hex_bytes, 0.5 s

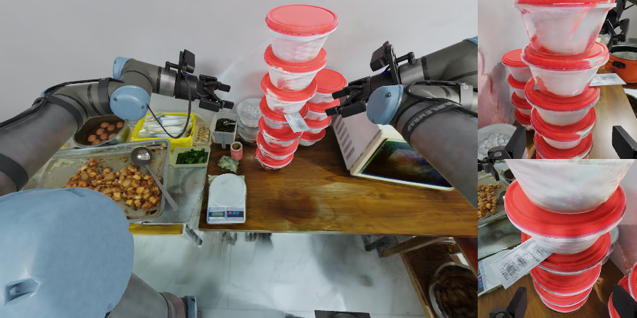R 271 379 495, -68 64 36, 47 0 88, 88. L -30 377 538, 93 35 13, 14 -1 -99, 88. Camera 767, -2 80 61, 100 2 0

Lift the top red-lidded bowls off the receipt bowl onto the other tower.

8518758848A685176C00084B7719116FB88386D000
